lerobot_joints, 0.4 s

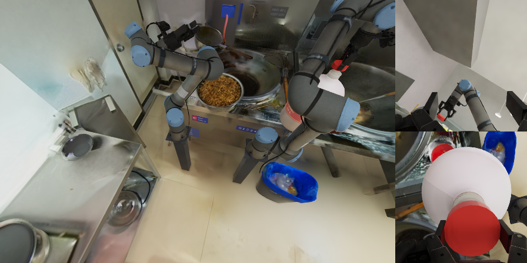R joints -111 -82 -66 -121 90 83, 306 -557 494, 0 0 -100, -97 25 0, 68. L joints 29 -51 -102 -234 95 137, 190 174 671, 35 -82 45, -82 -4 57, 87. Camera -591 -35 1016, 52 16 -84, 25 -97 -2
{"right_j1.pos": -111.1, "right_j2.pos": -82.5, "right_j3.pos": -66.2, "right_j4.pos": -121.3, "right_j5.pos": 90.1, "right_j6.pos": 82.8, "right_grip.pos": 77, "left_j1.pos": 28.9, "left_j2.pos": -50.9, "left_j3.pos": -102.3, "left_j4.pos": -233.7, "left_j5.pos": 95.2, "left_j6.pos": 136.8, "left_grip.pos": 100}

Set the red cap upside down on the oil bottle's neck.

{"right_j1.pos": -112.0, "right_j2.pos": -81.3, "right_j3.pos": -71.0, "right_j4.pos": -117.8, "right_j5.pos": 90.0, "right_j6.pos": 81.9, "right_grip.pos": 32, "left_j1.pos": 28.9, "left_j2.pos": -50.9, "left_j3.pos": -102.3, "left_j4.pos": -233.7, "left_j5.pos": 95.2, "left_j6.pos": 136.8, "left_grip.pos": 100}
